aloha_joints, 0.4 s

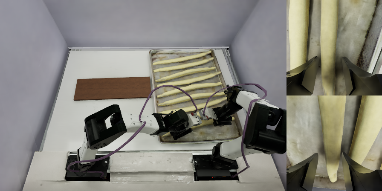R joints -19 87 46 -56 -11 -119, 205 -369 26, -8 22 -97, 98 18 -4, 46. L joints -71 115 68 0 1 0, 157 -155 29, 21 -66 -72, -95 -32 2, 46. Camera -109 45 859, 50 -1 -87, -1 -100 1
[-1.242, 2.006, 1.191, 0.006, 0.017, 0.004, 0.55, -0.324, 1.526, 0.795, -0.980, -0.200, -2.078, 0.54]

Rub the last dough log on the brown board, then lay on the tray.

[-1.241, 1.944, 1.235, -0.085, 0.021, 0.000, 0.55, -0.327, 1.480, 0.866, -1.096, -0.211, -2.078, 0.55]
